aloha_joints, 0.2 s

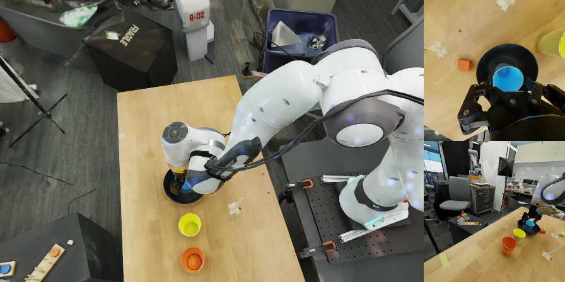R joints -17 38 3 -110 -3 148 19, 600 -158 74, 0 0 -100, 53 85 0, 88. Camera 546 222 1006, -6 -50 -86, -99 11 0
[-0.304, 0.655, 0.044, -1.923, -0.061, 2.591, 0.339, 1.00]

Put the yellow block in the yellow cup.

[-0.306, 0.634, 0.045, -1.935, -0.060, 2.583, 0.338, 1.00]
